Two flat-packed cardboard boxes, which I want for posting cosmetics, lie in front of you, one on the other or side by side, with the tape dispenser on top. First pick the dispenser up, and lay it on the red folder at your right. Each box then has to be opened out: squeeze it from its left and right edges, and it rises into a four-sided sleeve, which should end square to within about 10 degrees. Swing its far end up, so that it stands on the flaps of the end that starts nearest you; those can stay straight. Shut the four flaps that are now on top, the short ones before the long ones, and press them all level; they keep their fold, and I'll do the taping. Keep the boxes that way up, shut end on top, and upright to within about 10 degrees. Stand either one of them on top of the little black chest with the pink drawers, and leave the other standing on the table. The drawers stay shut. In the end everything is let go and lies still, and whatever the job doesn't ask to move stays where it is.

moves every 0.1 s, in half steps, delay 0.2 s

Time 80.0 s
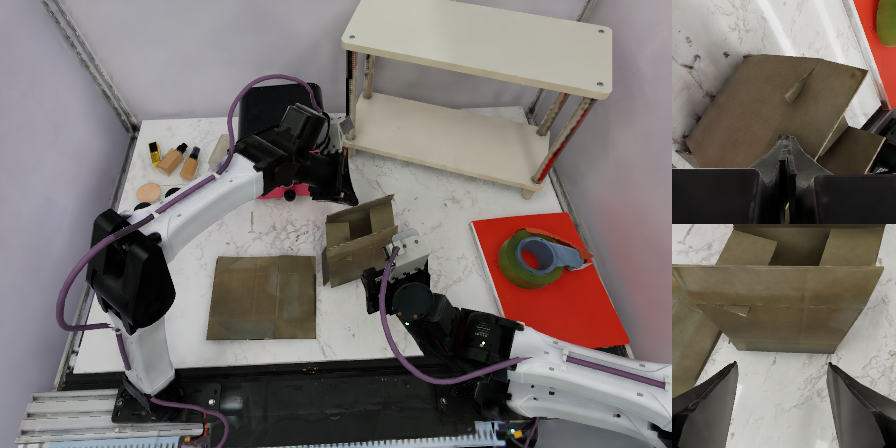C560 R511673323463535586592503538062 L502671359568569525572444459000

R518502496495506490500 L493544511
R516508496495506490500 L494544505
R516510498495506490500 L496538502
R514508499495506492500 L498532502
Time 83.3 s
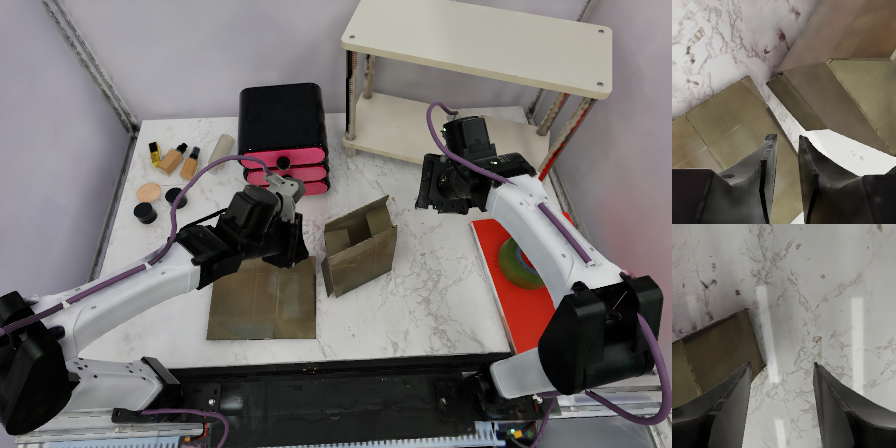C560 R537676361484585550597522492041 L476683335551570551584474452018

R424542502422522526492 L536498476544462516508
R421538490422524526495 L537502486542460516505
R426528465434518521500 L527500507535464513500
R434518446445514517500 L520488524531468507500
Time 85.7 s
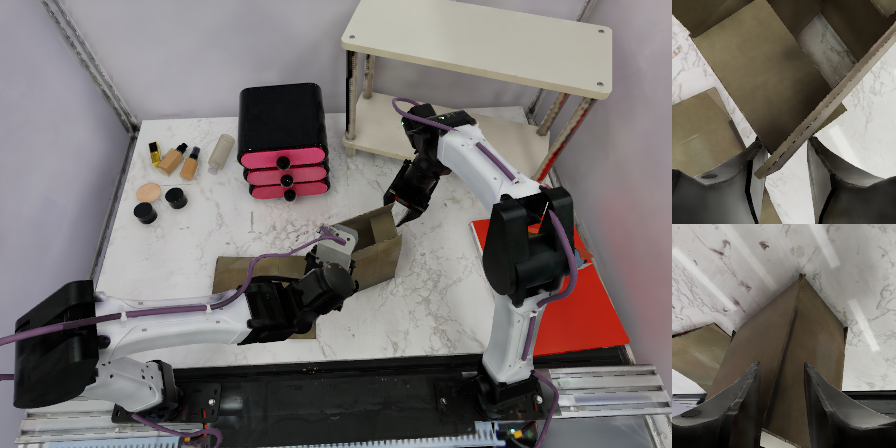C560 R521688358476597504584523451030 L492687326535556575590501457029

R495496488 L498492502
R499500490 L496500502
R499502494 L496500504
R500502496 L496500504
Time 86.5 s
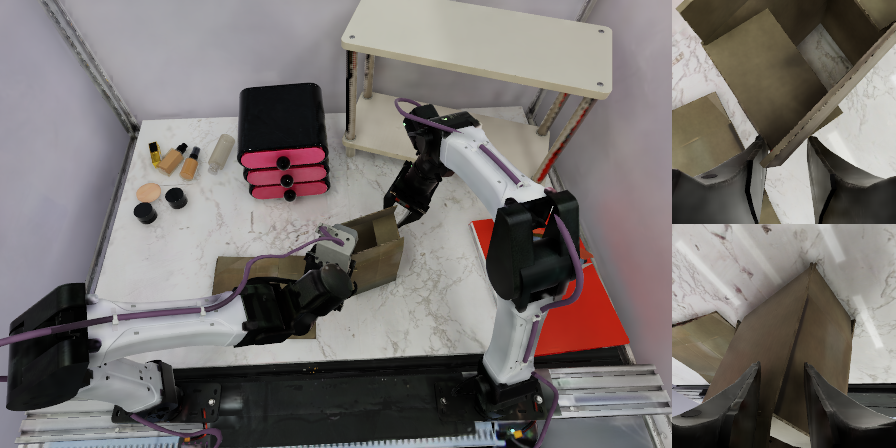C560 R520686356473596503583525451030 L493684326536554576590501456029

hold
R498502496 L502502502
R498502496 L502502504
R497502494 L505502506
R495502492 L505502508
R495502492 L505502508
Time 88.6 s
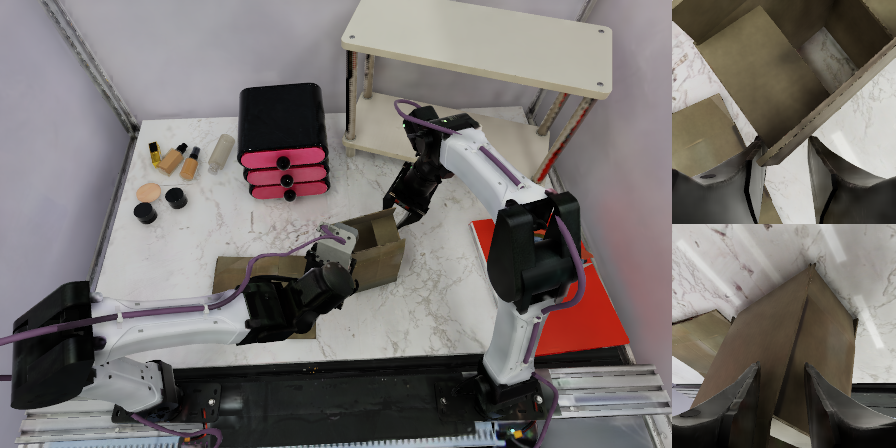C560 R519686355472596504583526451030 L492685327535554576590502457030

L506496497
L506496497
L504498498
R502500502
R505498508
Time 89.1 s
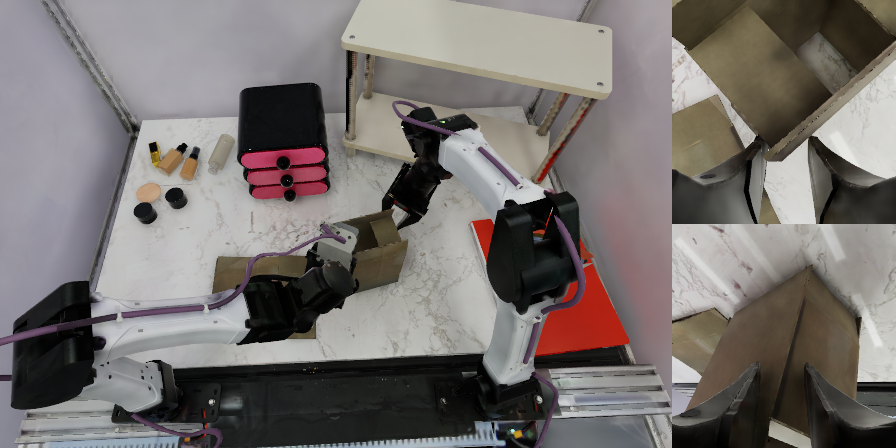C560 R519687354473596502584525452030 L493684327536554576590502456030

R505496512
R503496512
R503496512
R503496512
R510494523504504500500 L491500487500502500500
R517492532504506500500 L481498474
R526488538506506499500 L471494467498506500500
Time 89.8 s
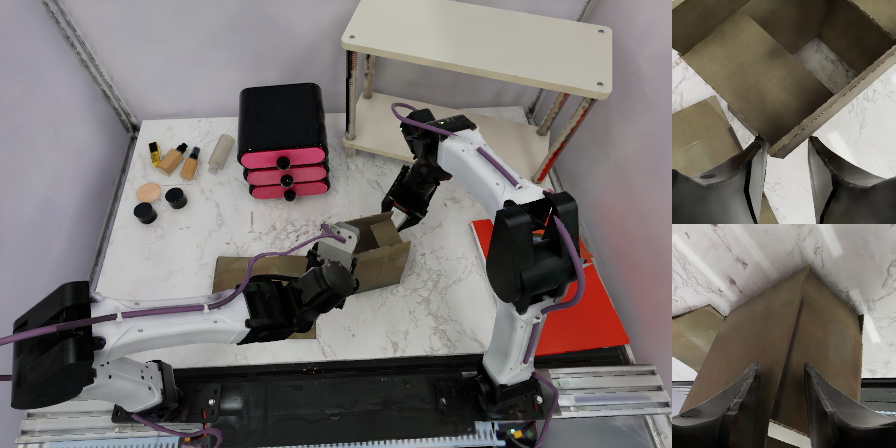C560 R519687354473596501584524452030 L493684327536554576590501456030

R534488541510506497500 L456494464496508500500
R552488521521498492500 L438490484488510499500
R564482502535490484500 L426494501480514500500
R580468478554478477508 L412496529470516501491
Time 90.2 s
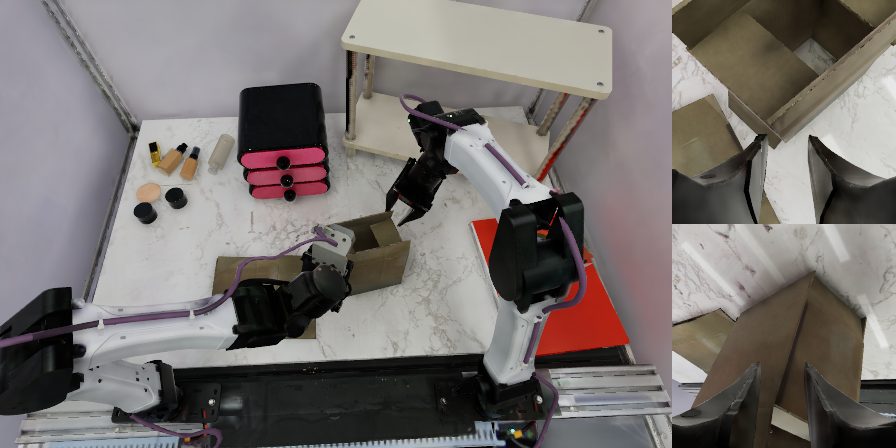C560 R521684357472596504582526449030 L492680324541552575589497454030

R591448469574472473508 L404500542462520504491
R579440464585468469511 L426504548456528502490
R563446462589468467506 L455498549454534501495
R529458453587468465509 L496486559453538493492
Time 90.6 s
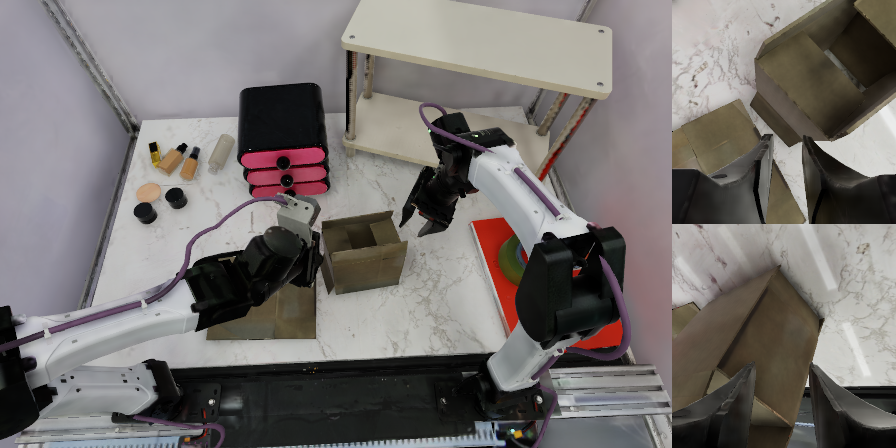C560 R531680348476595519587530461038 L480675334545556570588486455021

R503464445587468463506 L520492562453540491494
R471468449585468465509 L543502552451540491493
R456466460587474467505 L556506539451538489500
R434468482585482469508 L580506516450536487495
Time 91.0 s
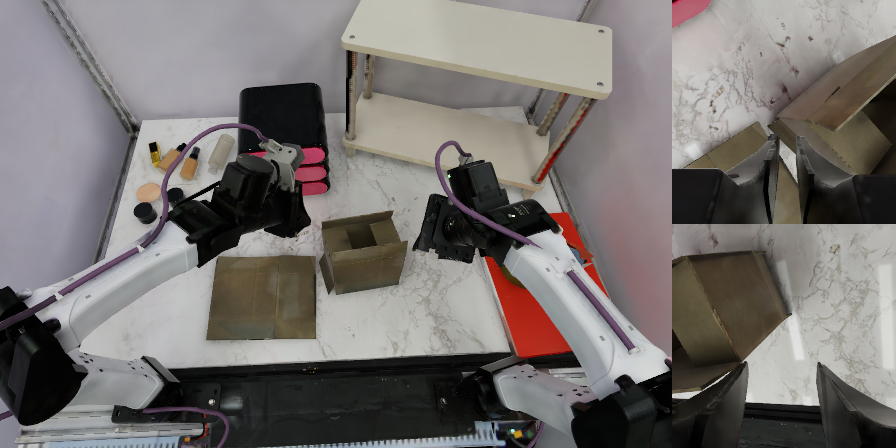C560 R534674332479584550595529490048 L478669351554563556583472451012

R417474498586488471505 L593506501450534487500
R402472510586496477508 L601510490450530487492
R397468514589502483505 L607512483448526487500
R435462529570514493500 L573514471457518492500
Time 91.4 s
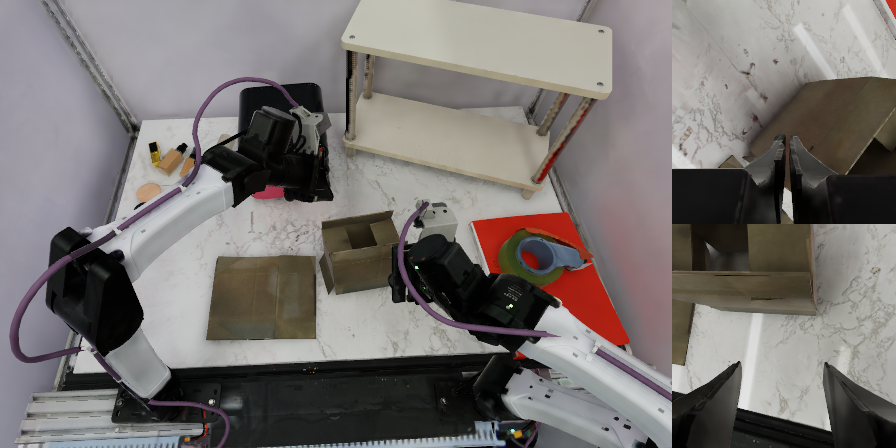C560 R520674319472565571596514525057 L491668362565566537573458446002

R472456541551522503500 L540514456466514497500
R505454546533526509500 L505512449472508501500
R512458539525522510500 L496502458480506502500
R511470529519518506500 L495500466484504502500
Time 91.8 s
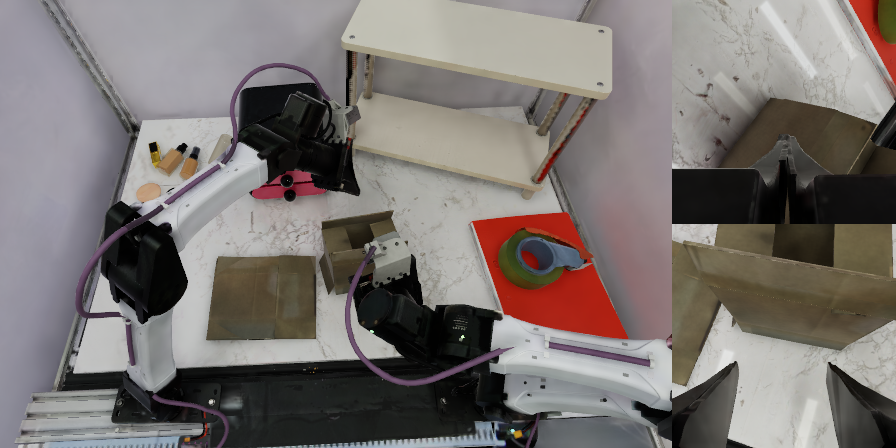C560 R508674318471548583594499533061 L503670364571567523567447447000

R509478525516514502500 L495498470486504501500
R508484521512512501500 L495498474488504501500
R508490515508508499500 L498498480492504501500
R505498508504506500500 L499496488
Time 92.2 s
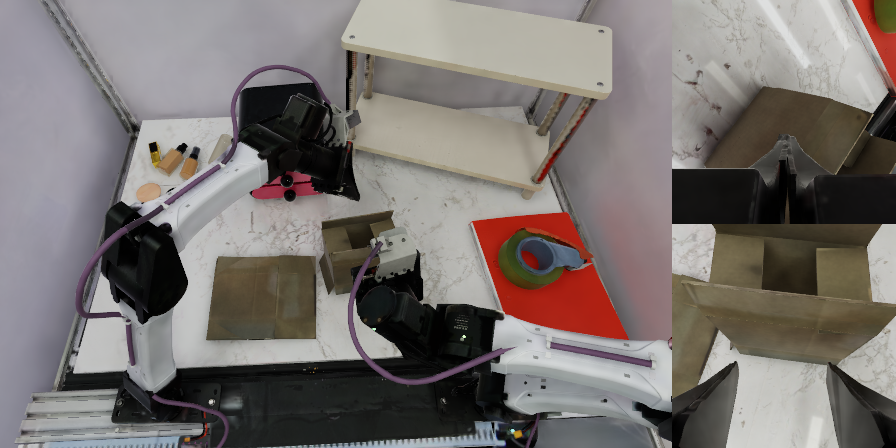C560 R508671321474541587596500528061 L503670361571568519566445449000

R502502502 L499496494
R500506500
R498506498 L500496502
R498504496 L500496504
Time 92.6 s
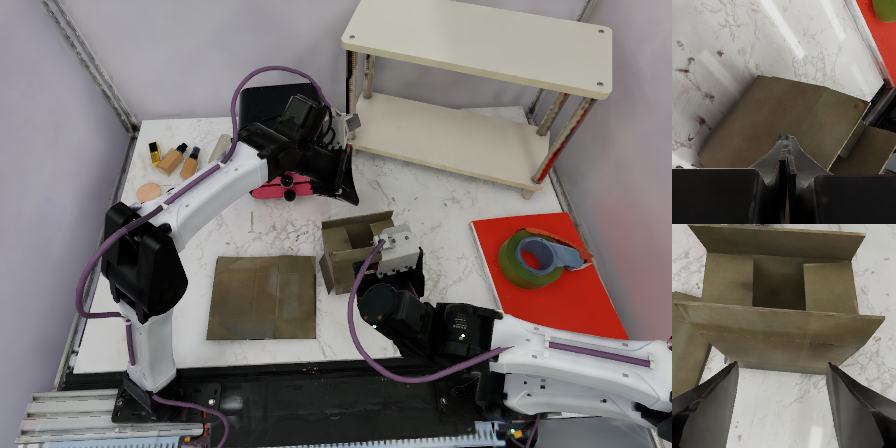C560 R509669323478538590597500524061 L502670359571569515566443451000

R498502496 L500496504
R498502496 L500496502
L500496502
L500496502
L500496504
L500496502
L500496502
L502496502
L502496502
L500496502
L500496502
hold
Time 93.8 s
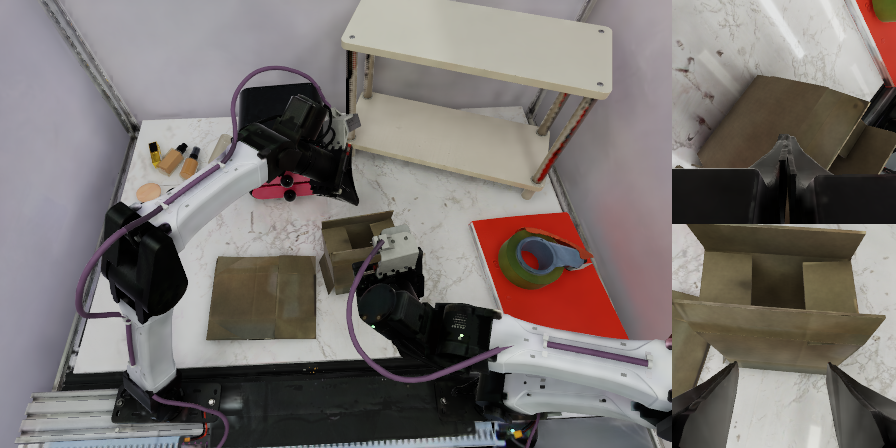C560 R509670323478538590597499524061 L502670359571569515566443451000

R493508515 L503496490
R487518531500502500500 L506496477500504500500
R482520542 L507498465
R480518546502502502500 L510508455496506500500
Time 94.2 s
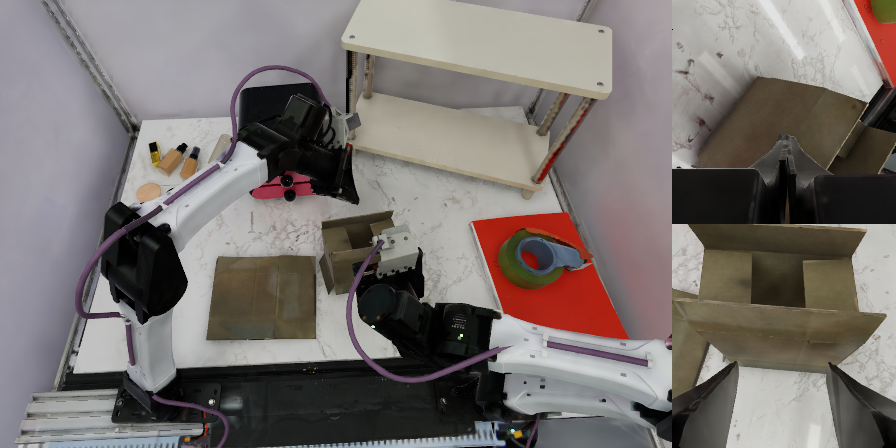C560 R509671323478539590597499524061 L503669359571568516565443450000

R480502538505500506500 L507522449490506503500
R481488530507498507500 L505528453488504503500
R484484522507498507500 L504532455484504504500
R487484515507498505500 L501530454484504504500
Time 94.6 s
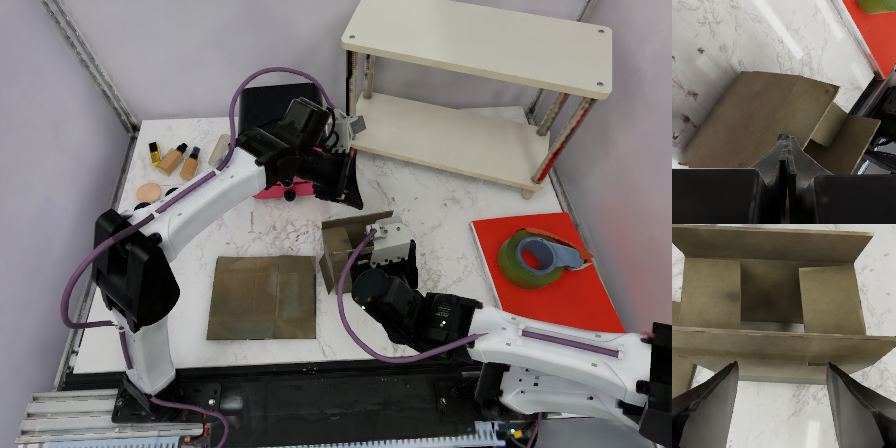C560 R508675329482540590598499521061 L505667354573567514563443447000

R489486513506498503500 L501532454484504506500
R491488511506498503500 L503536449484504506500
R493490509 L501540454485502508500
R493490509 L498542458487500507500
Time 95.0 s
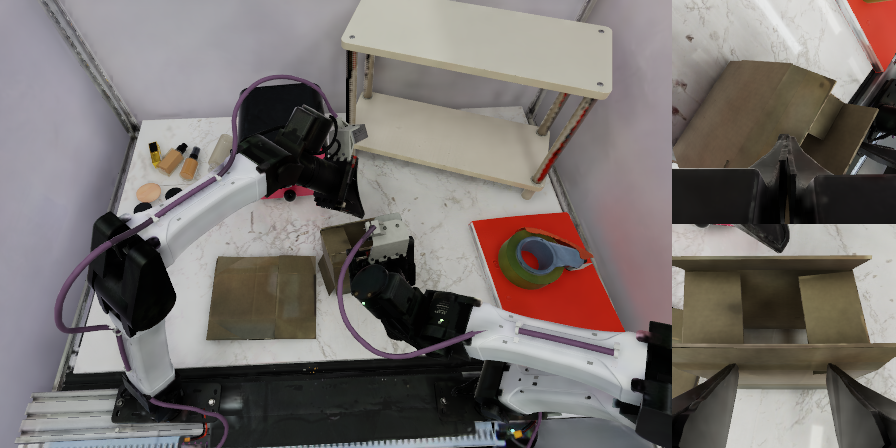C560 R508674330481539590598499521061 L505668350572568512563442447000

R495492507 L495536472491500507500
R495494507502498502500 L494532482493498507500
R496498502 L495524494496496504500
R498502498 L494520503498496504500
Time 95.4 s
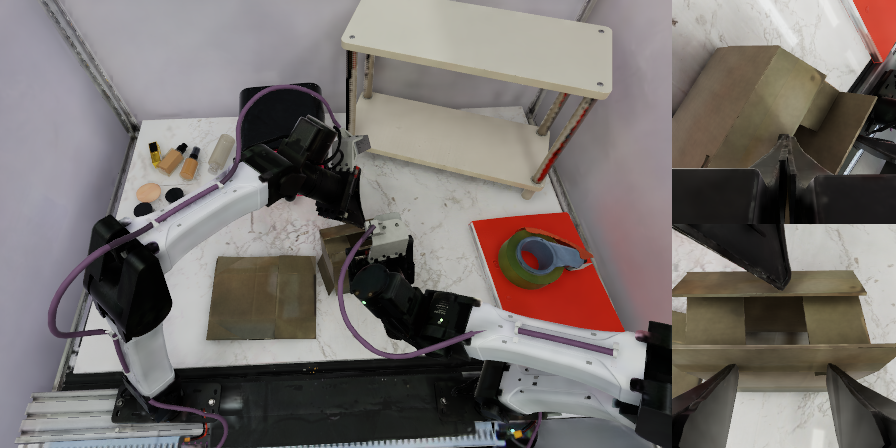C560 R507673331480537591598500521061 L506670346572568510562442448000

R500504496 L495518507500494504500
R499506494498498496500 L493516511500494504500
R501508492 L493512515502494504500
R501508492495498494500 L493512515502494504500
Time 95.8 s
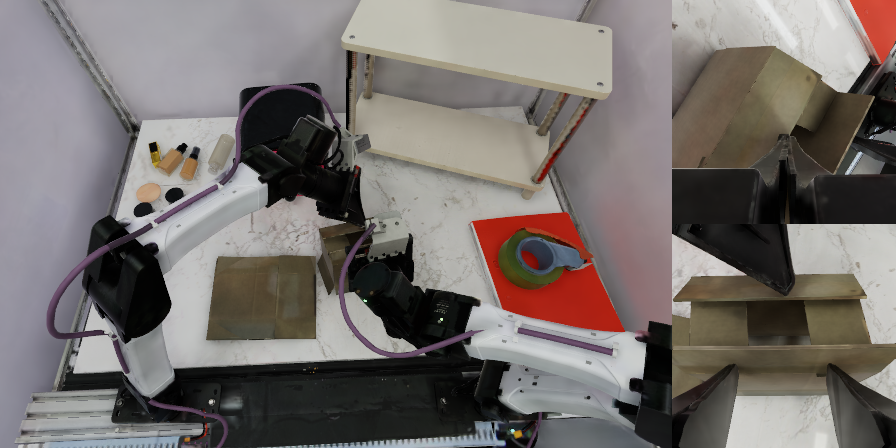C560 R507673331480536591598501521061 L506670346573568511562442448000

R501508492495498494500 L495512511502494504500
R501508492495498494500 L495512509500494504500
R501508492496498496500 L495512509500496504500
R501508492 L494512505
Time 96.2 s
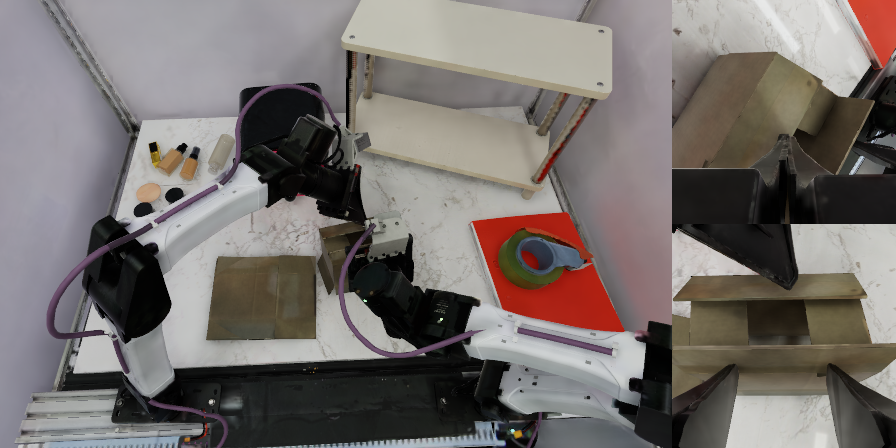C560 R507673331480537591598501521061 L506670347573567513562442447000

R501506494 L494512505
R502504496 L494512505
L494512505
L494512503
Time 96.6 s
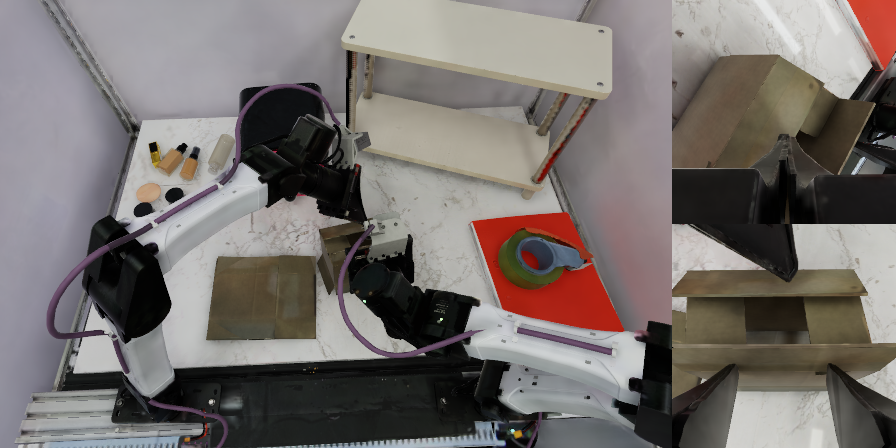C560 R507674331480538590598499522061 L506670347573567513563443447000

R498494500 L496510502
R496494500 L496510500
R496494500 L496510500
R496494500 L498510500
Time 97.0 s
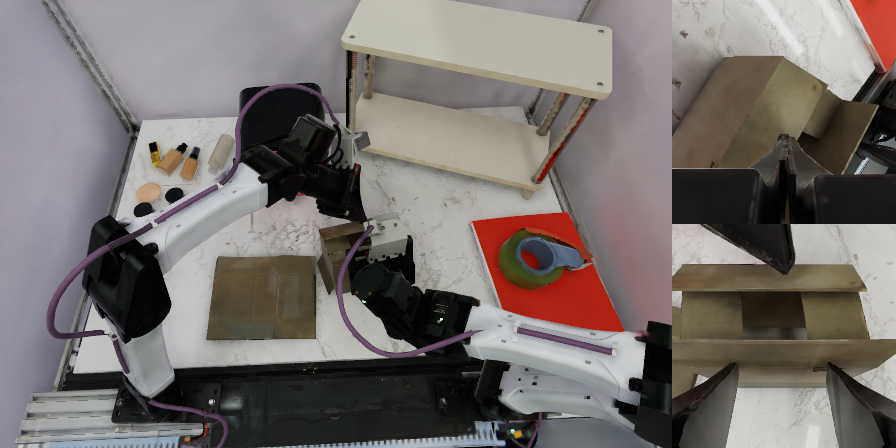C560 R508675330480539590598498522061 L506670348572568514564444447000

R498494500 L498510498
R498494500 L498510498
R498494500 L498510498
R498494500 L498506500
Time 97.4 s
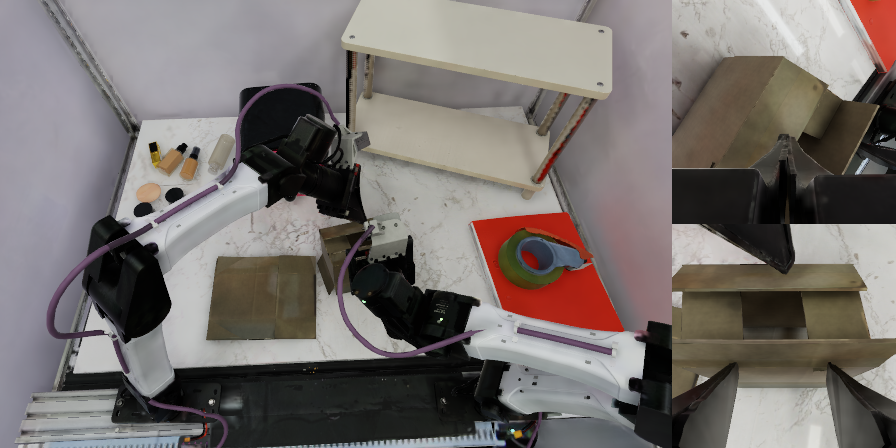C560 R507675330480539590598499522061 L506670348572568514564444447000

R498494500
R498494500
R498494500
R498496500
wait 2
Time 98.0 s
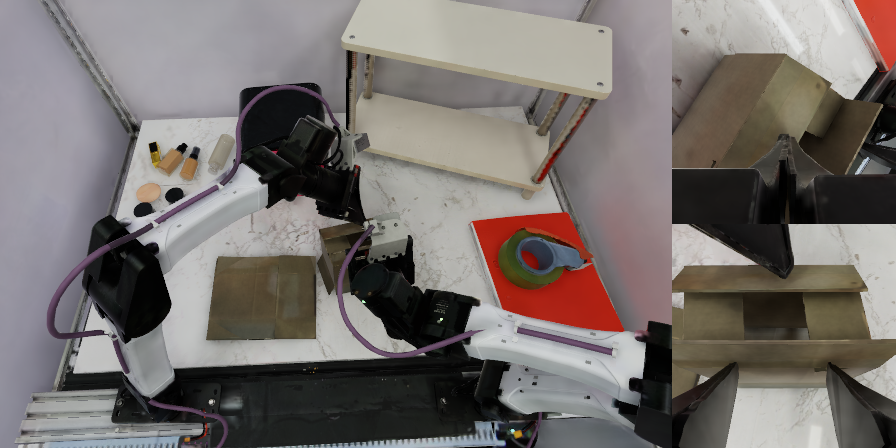C560 R507674330480539590598499522061 L506671348572568514564444448000

hold
R496498502 L497520488494500503500
R494498505502502502500 L496536476491502507500
R492498505 L491552473491500509500
R492502503 L491558473493500509500
R496504502502500498500 L494556477495500509500
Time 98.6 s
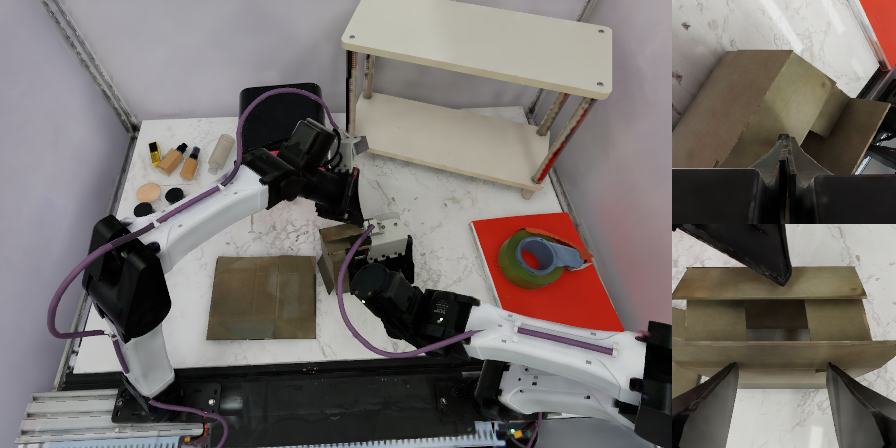C560 R507674330480539590598500522061 L505673347571569513565443449000

R498506502 L492550479497500510500
R500504502 L490550479495500513500
R500506502 L488550479493500515500
R502504500 L488528483495500515500
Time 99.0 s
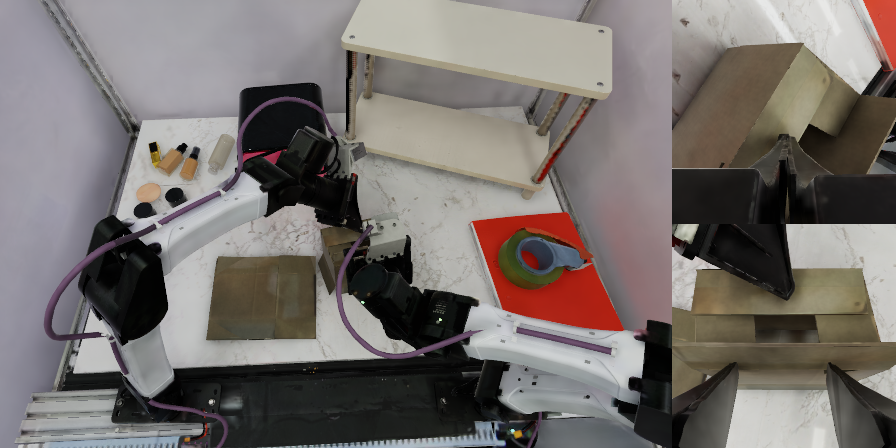C560 R506674330479538590597500523061 L505675346572568514564442450000

R504502498 L490508485497500512500
R505498493 L491480495499502508500
R509494489 L492454505500502504500
R511490487 L489458533
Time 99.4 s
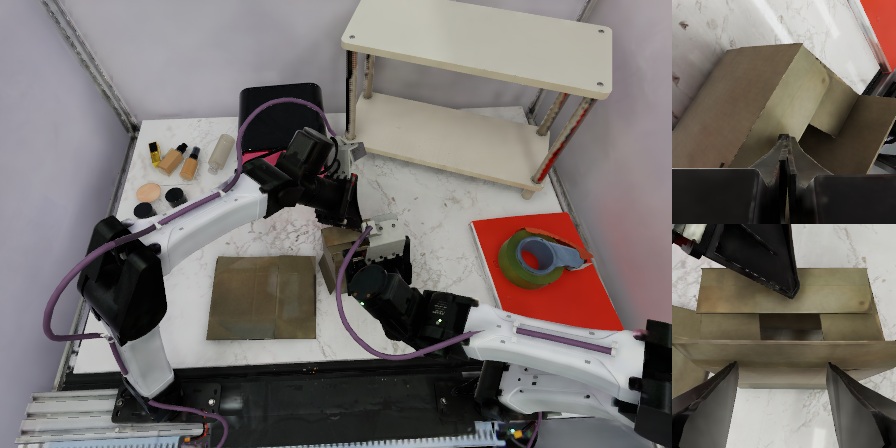C560 R505673330478538590597500524061 L505675347572567514564442450000

R515486486 L488468563
R517486490500506498500 L486494562
R518488494500506496500 L483526550498506504500
R518490498500506496500 L489540531496510502500
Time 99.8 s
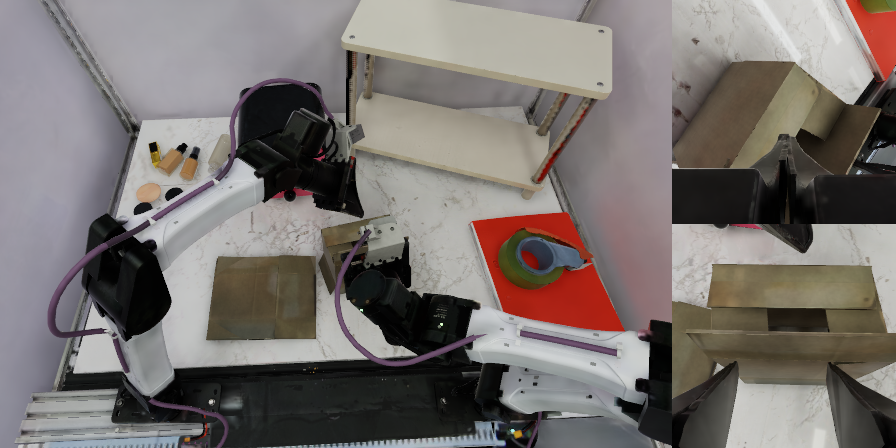C560 R505672328477538590597501525061 L504669353572567517565443450000

R514492503499506494500 L499544512500512500500
R513492507499506494500 L507548505502510498500
R511494513499504494500 L513536485504510496500
R510500521499504494500 L517528470504510496500
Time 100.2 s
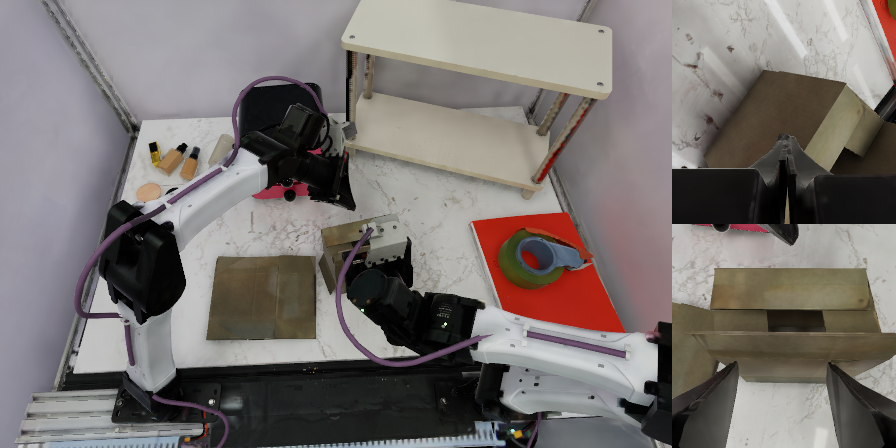C560 R505670327477538590597501524061 L501676359570570516568444452000

R508508523499504492500 L521510464503510494500
R507510525499502492500 L524490461503512492500
R500510522 L526474463505512491500
R498508520 L525464465503512490500
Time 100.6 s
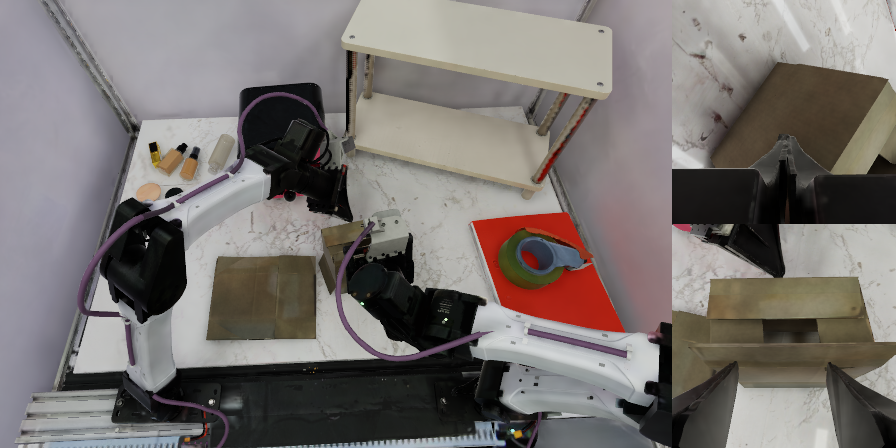C560 R506669329479538590598501522061 L500685357568572513568444453000

R498508520500500496500 L523462466501510490500
R500512520 L521466464499510490500
R502516522497500494500 L518468462497512490500
R502518524497498494500 L518470462497512490500
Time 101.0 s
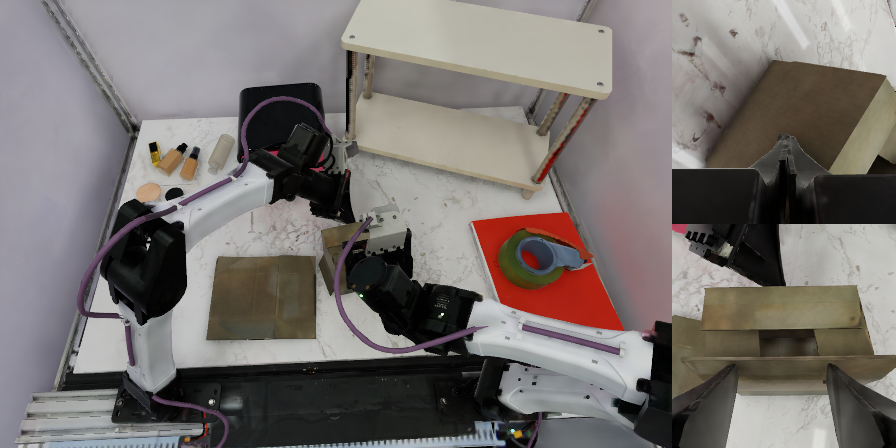C560 R506669331480538590598500522061 L501685355569572512567444452000

R504520524497498492500 L519470466499510490500
R504522524497498492500 L517470468499510492500
R504518520499498492500 L516470474501508492500
R504514516499498494500 L516470478501508492500
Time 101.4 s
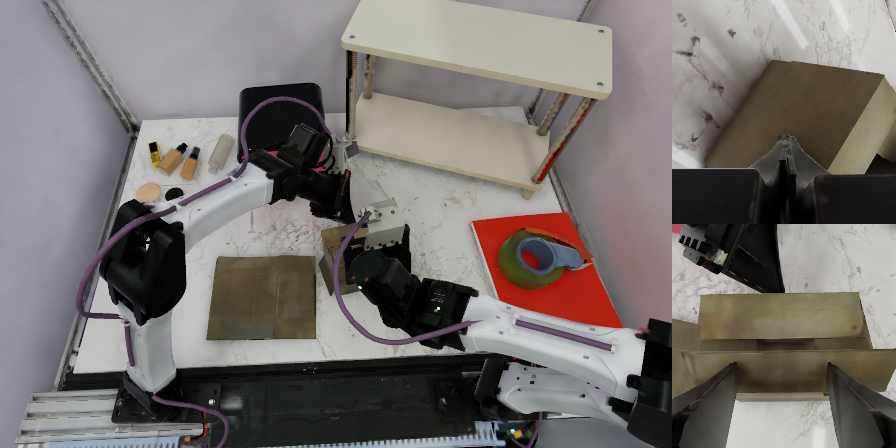C560 R505670334480539590598500522061 L501685355569571512567443452000

R503510510 L515468484503506494500
R503506508500498496500 L513468489505506493500
R501504506500498498500 L512468495507504493500
R500500504 L510466501509504493500
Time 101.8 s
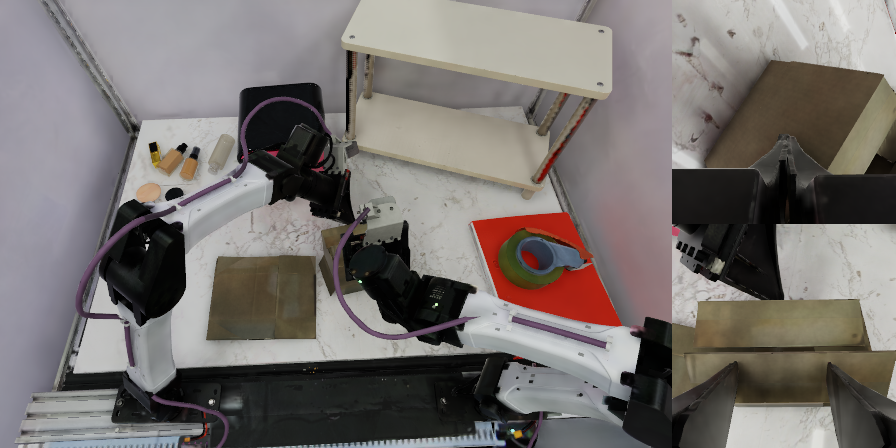C560 R505670335480539590598500522061 L501685355569571512567443452000

R500500504 L510466501509504493500
R500500504 L514466499509504493500
R500500504 L514466499509504493500
R500500504 L514466499509504493500
R502502504 L514466499509504493500
R502502504 L512468497509504493500
R502502504 L512468497507504493500
R502502504 L508470499508504495500
L506480499504502496500
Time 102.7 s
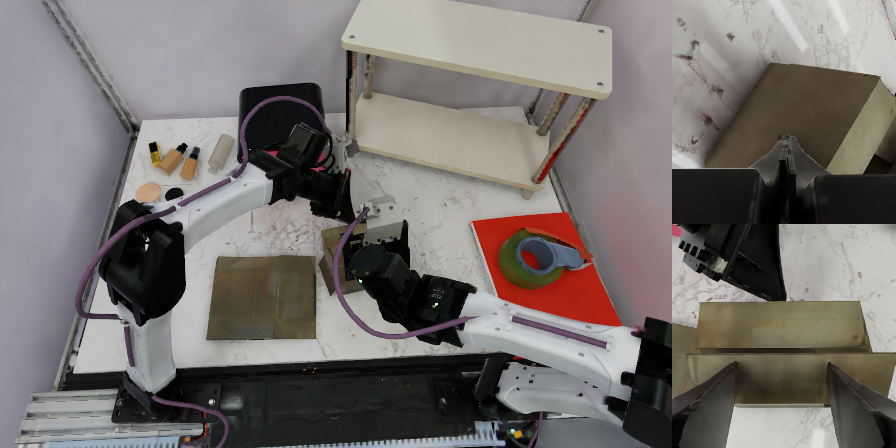C560 R505670335479539590597500523061 L501684356570570513566443451000

L506490497
L506498497
L504498500
hold
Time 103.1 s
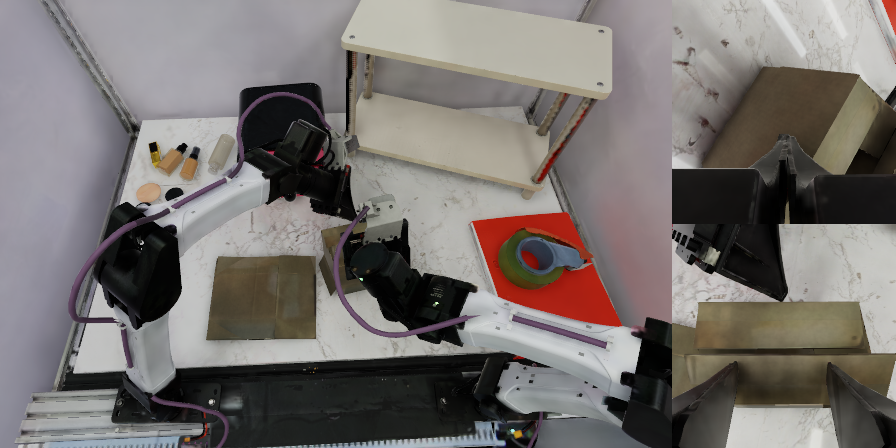C560 R505670336479539590597499523061 L502681356571569515565443450000

hold
hold
L500504498
L500506498
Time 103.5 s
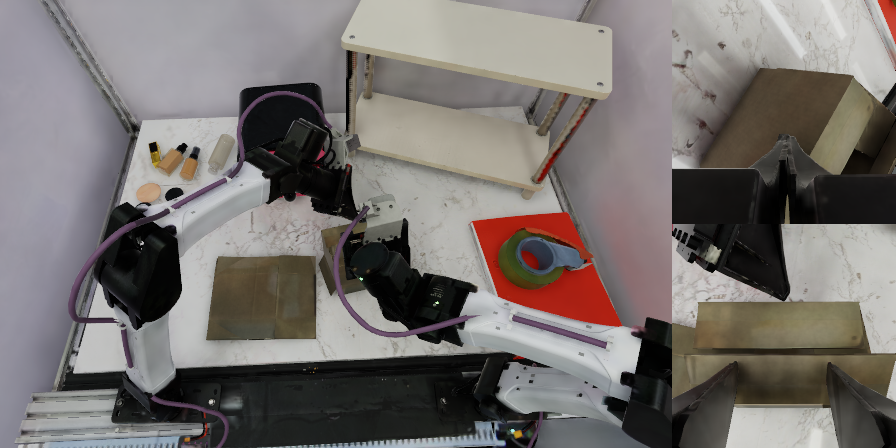C560 R505670336479539590597499523061 L503680356572568515565443449000

L498506500
L498506500
L498504500
L500506498
L500506498
L500506498
L498504500
L498504500
L498504500
R502514502500502498500 L503506488496504502500
R502526504497502494500 L506508475492506501500
R505538506495500492500 L504508478494504501500
R507548505493500489500 L502508478494504501500
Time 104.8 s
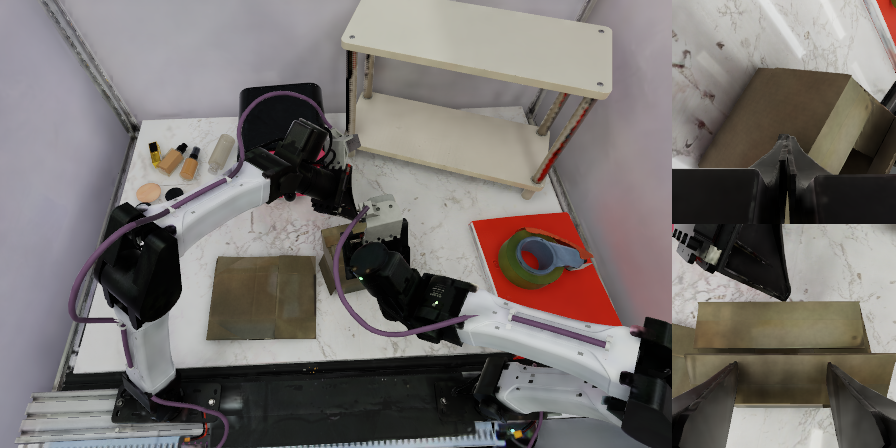C560 R505670336479539590597499523061 L503680356572568514564443449000

R508554503493498489500 L500508484
R508558501493496489500 L499506490496502502500
R508558497493496489500 L497506494498500502500
R508556495491496489500 L496506500
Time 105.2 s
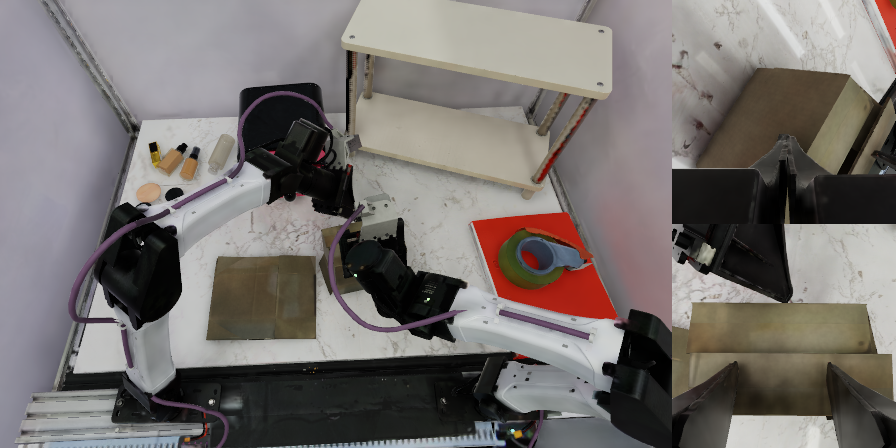C560 R504674338481540589598498522061 L503680355572568514564443449000

R509554491491496487500 L496506500
R513554487490494485500 L496506500500500502500
R515546484488496485500 L496506500
R515538484489496487500 L498506500
